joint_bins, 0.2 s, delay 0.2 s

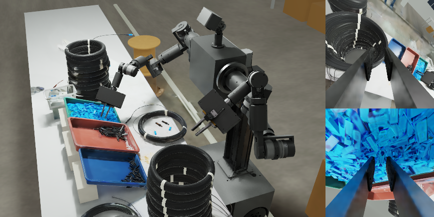R joints 146 -74 33 74 45 -62 -22, 583 -223 73, 51 36 -78, -83 43 -34, 18. L joints -18 16 108 113 -101 -129 109, 335 491 419, 77 -3 -64, 32 -84 43, 18. Camera 830 1476 1274, -28 -78 -56, -94 34 0

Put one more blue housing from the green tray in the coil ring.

128 127 128 126 128 129 127 54 128 128 128 128 128 128 128 52
